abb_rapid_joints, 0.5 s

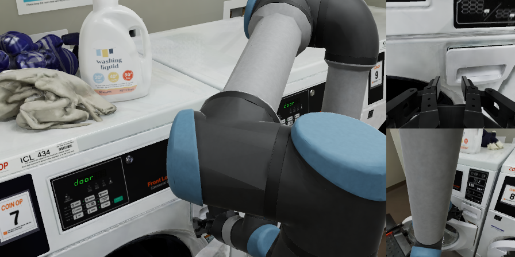R joints -230 -14 114 -64 46 -207, 511 -133 47, 91 0 -42, 1 -100 0, 34. Camera -271 348 797, 77 -44 -46, -50 -87 0
MoveAbsJ [-230.2,-13.6,113.6,-63.9,45.6,-207.2], vmax, fine, tool0;
g_MoveTo 33.8;

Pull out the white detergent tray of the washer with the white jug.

MoveAbsJ [-228.8,-13.3,112.2,-63.7,46.7,-205.8], vmax, fine, tool0;
